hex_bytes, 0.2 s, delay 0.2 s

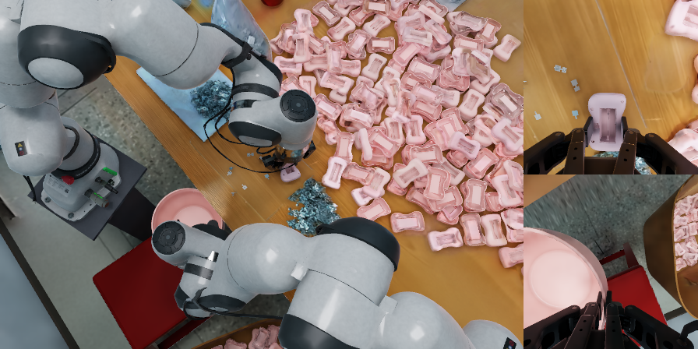R -190 1195 127, 0 100 -1, 19 -1 -98, 8. L 69 1080 363, 0 100 0, 94 0 35, 42. Camera 1125, 0 96 30, 100 0 0

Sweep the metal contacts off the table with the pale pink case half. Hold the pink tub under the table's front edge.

8137C27FD7F8800861FEA800800800800800800FAA
